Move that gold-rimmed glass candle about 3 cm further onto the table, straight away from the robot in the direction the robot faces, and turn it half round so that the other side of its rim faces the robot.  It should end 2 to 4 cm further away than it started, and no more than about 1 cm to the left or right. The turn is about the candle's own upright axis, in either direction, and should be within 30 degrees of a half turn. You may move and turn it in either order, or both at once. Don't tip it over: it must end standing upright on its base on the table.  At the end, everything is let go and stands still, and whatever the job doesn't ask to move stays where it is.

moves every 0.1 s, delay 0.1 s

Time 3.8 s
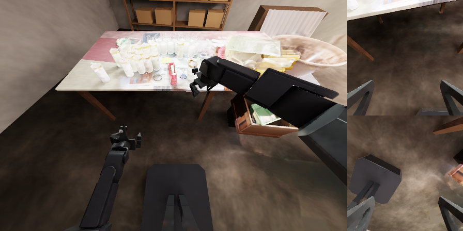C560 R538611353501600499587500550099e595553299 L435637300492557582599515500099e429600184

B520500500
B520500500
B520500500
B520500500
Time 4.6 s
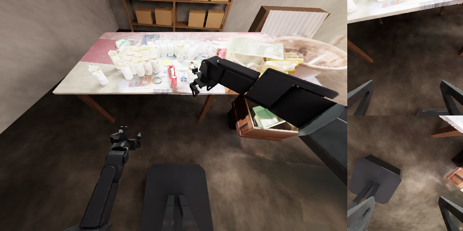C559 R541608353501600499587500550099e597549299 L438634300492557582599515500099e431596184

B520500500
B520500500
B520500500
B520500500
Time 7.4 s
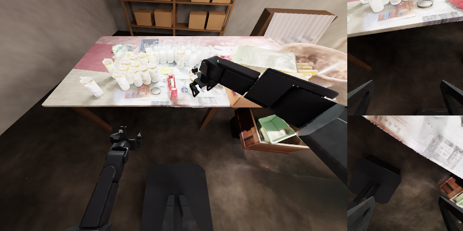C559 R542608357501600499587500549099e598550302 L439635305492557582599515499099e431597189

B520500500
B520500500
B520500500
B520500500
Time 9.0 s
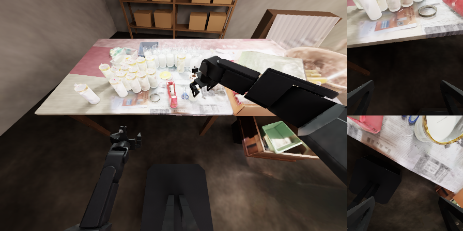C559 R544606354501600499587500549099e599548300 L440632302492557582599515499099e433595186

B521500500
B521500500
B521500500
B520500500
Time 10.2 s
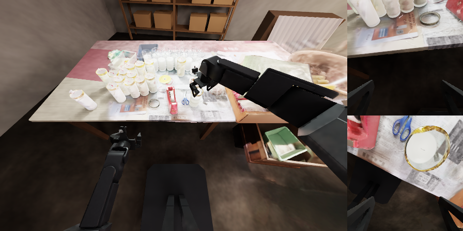C560 R540609354501600499587500550099e596550300 L437635301492557582599515500099e430597185

B521500500
B521500500
B521500500
B520500500
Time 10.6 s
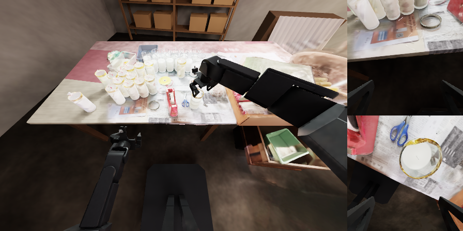C560 R543608354501600499587500550099e599550299 L440634301492557582599515499099e433597185

B520500500
B520500500
B520500500
B520500500
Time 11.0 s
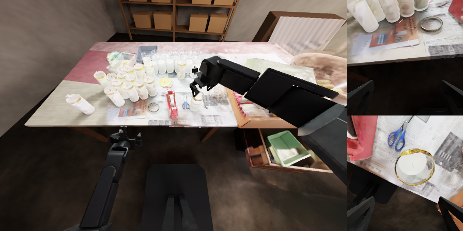C558 R538605355501600499588500548099e593547299 L434631305494557582599515497099e424594189

B520500500
B520500500
B520500500
B520500500
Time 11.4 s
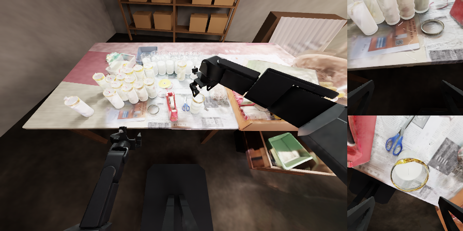C560 R538608351501600499587500548099e593550296 L434634299493557582599515498099e426597184

B515500500
B511500500
B506500500
hold
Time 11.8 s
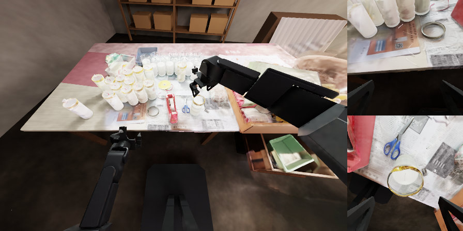C560 R539611351501600499587500550099e595553296 L435637298492557582599515499099e429600182

hold
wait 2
R499507499
R498514498499500499500
R498521497e495497504
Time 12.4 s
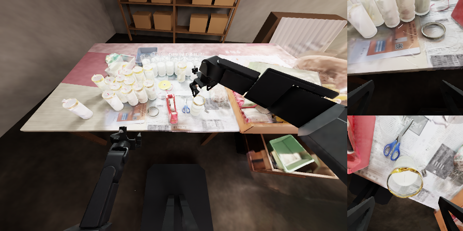C560 R540609354500600500587500549099e596551299 L437635301492557582599515499099e429598185

R496528496e493497505
R499529496
R498522501
R497521499
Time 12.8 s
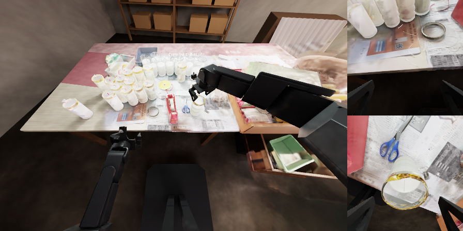C560 R541619353501600500587499549099e594551300 L437635301492557582599515499099e429598185

R497520497e493499504
R497519495e494496505
R501514497
R498505503
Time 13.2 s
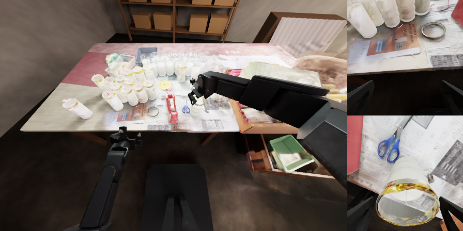C560 R541627352501600498587500549099e592552300 L437635301492557582599515499099e429598185

R496504503
R495504502
R496506501e494495505
R496508500e494495505
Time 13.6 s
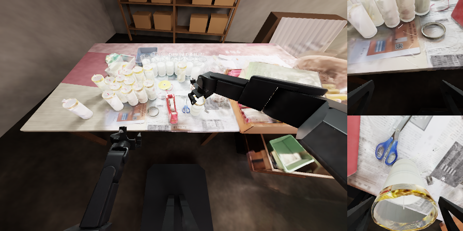C560 R540628353500600499588500548099e591552301 L437635301492557582599515499099e429598185

R499504501
R497499502
R496498502
R496498502
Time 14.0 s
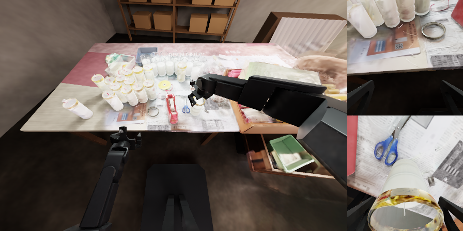C560 R541630352501600498587500548099e590551301 L437635301492557582599515499099e429598185

R496498502
R496498502
R497499501
hold
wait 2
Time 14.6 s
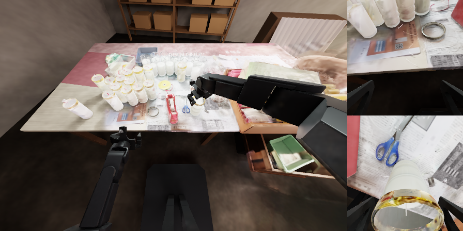C560 R540630353501600499587500549099e590551302 L437635301492557582599515499099e429598185

hold
R499500500500500500460
R499500500500500500460
R499500500500499500460
R499500500500500500460
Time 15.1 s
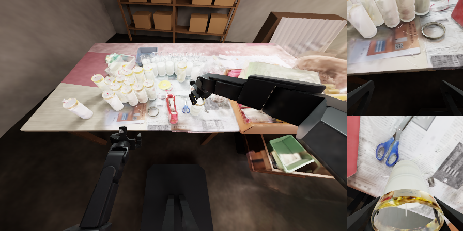C560 R540630353501600499587500549079e590551302 L437635301492557582599515499099e429598185

R500500500500500500460
R499500500500500500460
R500495500
R499490500
R499486500501491501490
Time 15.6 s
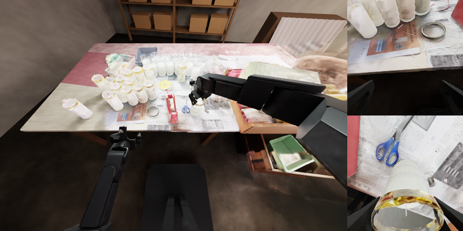C560 R540630353501600498587499549079e590551302 L437635301492557582599515499099e429598185

R499481502501483501490
R500482504502476501490
R505485508503472501490
R510489511503466500490e500476508
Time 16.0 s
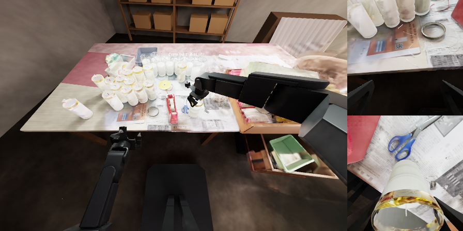C560 R536628349500600496569503573079e589548303 L437635301492557582599515499099e429598185

R513492511503462499490e496476509
R514491514503458498490
R510491513502455499490
R502490513503453499490
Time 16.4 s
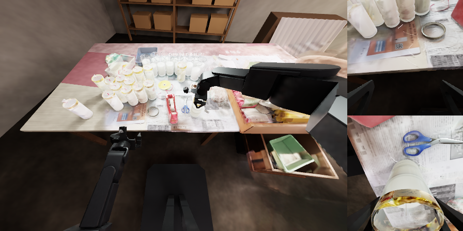C560 R540628349501600496512503599079e587540306 L437635301492557582599515499099e429598185

R497488511502452501490
R497488509501452501490
R499488508502452500490e483476508
R496488505502450500490e486471507
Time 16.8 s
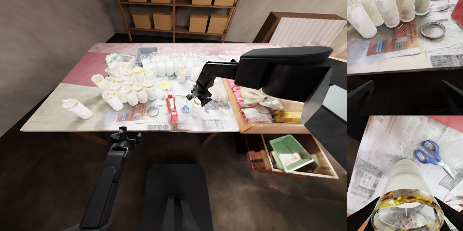C560 R541628352501600498443502582079e577533311 L437635301492557582599515499099e429598185

R492490497499448501490
R492493494499448500490
R497493496500451499490
R502494498501458499490e508491499
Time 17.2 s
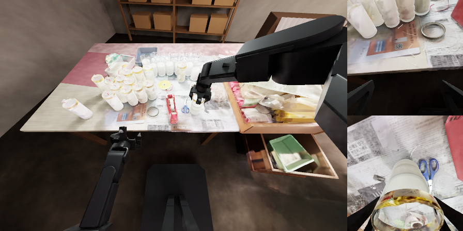C560 R540627353500600499403500523079e572524313 L437635301492557582599515499099e429598185

R503493501501463499490e513497498
R497495504499474503490
R504498507499481501490
R508498515501486500490e510508498
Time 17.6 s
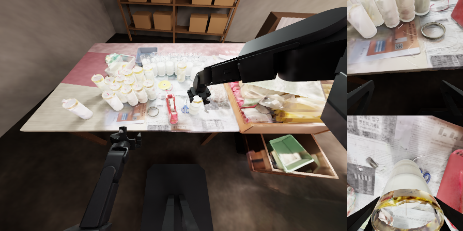C560 R537626352499600498404499472079e572523313 L437635301492557582599515499099e429598185

R511496520503491499490e512511497
R504498516502495503490
R504498511501496502490
R506499512502497501490
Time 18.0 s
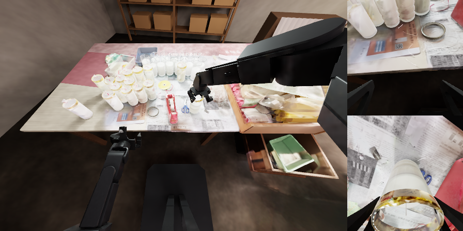C560 R538627356501600498410500456079e574526313 L437635301492557582599515499099e429598185

R506501512502496500490e511515496
R506503510501496500490e512518496
R500501506500502504490
R506499504
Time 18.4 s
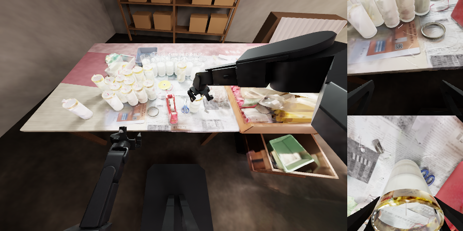C560 R538629358501600499414500449079e575530312 L437635301492557582599515499099e429598185

R506494507
R505494507
R505494507
R505494507
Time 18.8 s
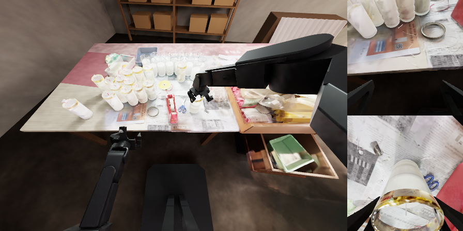C560 R538629358501600498414500450079e575531312 L437635301492557582599515499099e429598185

R505495506
R505496504
R502497503
R500497502
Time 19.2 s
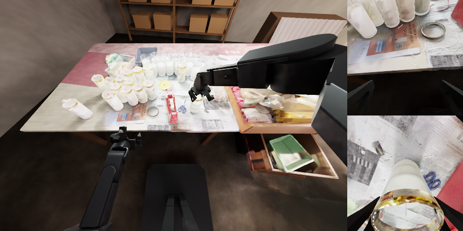C560 R540629359500600499413500451079e576531312 L437635301492557582599515499099e429598185

R499497502
R499497502
R499498502
hold
hold
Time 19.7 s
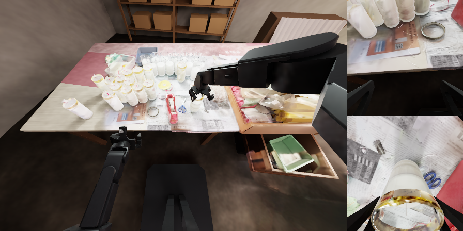C560 R540628359500600499413500451079e576530312 L437635301492557582599515499099e429598185

hold
R502502499
R505503498
R505503497
R505506497e508511497
R502509497e506514497
R497513493498501502490
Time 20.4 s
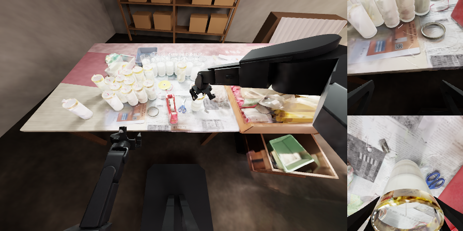C560 R541627361502600502413502451079e578531311 L437635301492557582599515499099e429598185

R499514491
R499510493
R499507495
R499506495
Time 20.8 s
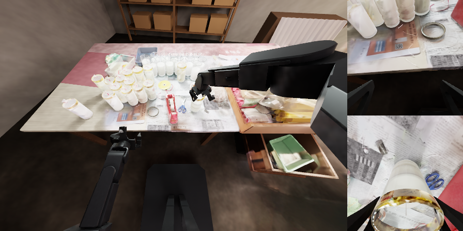C560 R541629360501600500413501451079e578533311 L437635301492557582599515499099e429598185

R499506495
R499507495
R499506496
R500505496
R500504497
R500504497
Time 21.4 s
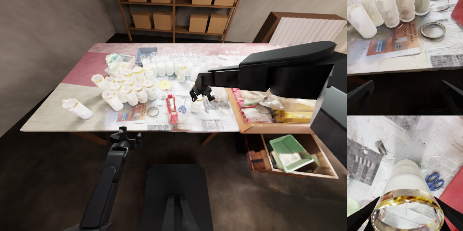C560 R541630360501600500413501451079e578533311 L437635301492557582599515499099e429598185

R500504497
R501502498
R500502499
R500502499
hold
R501502499
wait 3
R500501499500500500522
R501501499500500500522
R500501499499500500520
hold
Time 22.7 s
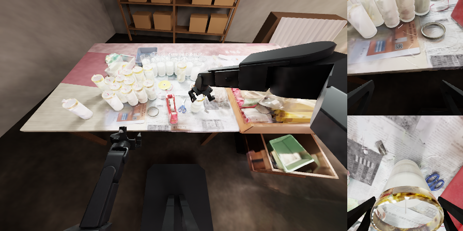C560 R541630360501600500413501451097e578533311 L437635301492557582599515499099e429598185

hold
hold
hold
R499490499
R499480499
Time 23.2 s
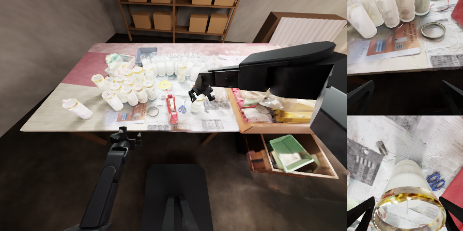C560 R542630360501600500412501452099e579533311 L437635301492557582599515499099e429598185

R496465500
R498450504
R500444506502499502500
R498446504502499502500
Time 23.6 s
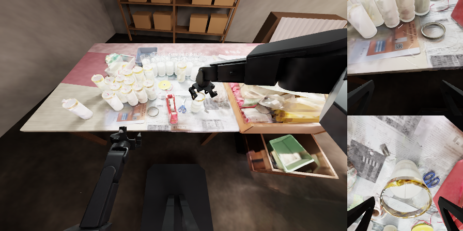C560 R542619359502600498413501452099e581527311 L437635301492557582599515499099e429598185

R496467500
R495485499
R497495498
R498497498
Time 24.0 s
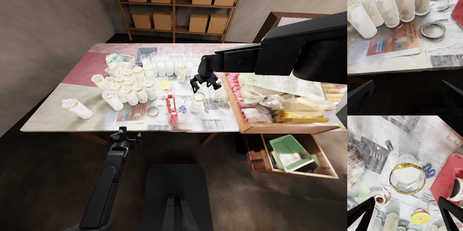C560 R541608360501600500413501451099e585519310 L437635301492557582599515499099e429598185

R498497498
R500497499
R501498500
hold
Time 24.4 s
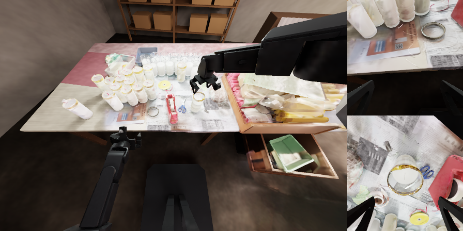C560 R541609359501600500413501451099e585519310 L437635301492557582599515499099e429598185

hold
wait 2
L515499500500505506486
L530498501499509512486
L532497501499508507493
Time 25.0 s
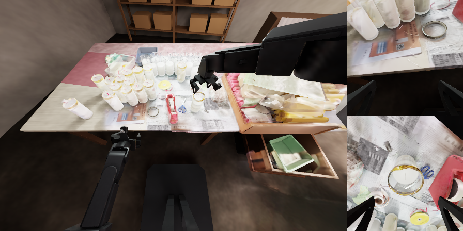C560 R541608359501600500413500451099e585519310 L438635301491556582597523496089e430598186

L533496502500507505487
L536496504501508508487
L545496506501509507492
L533495506501505504500
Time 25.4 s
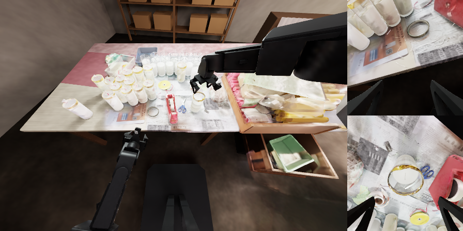C560 R541608359501600500413500451099e585519310 L450635301493556582592535484071e432599187

L531495507501505504486
L534496507500507508486
L544497509500509507493
L533498508501506504500
